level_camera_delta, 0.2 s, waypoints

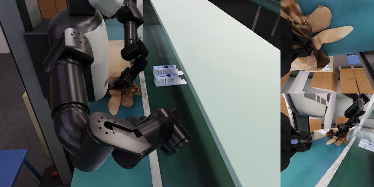R -52 649 686, -47 47 75, 41 87 -28, 3. L -153 742 1101, -63 74 22, -72 -67 18, 2. Camera 818, 0 58 81, 100 0 0

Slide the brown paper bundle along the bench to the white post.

R500500500500500500499 L497500516505497500501
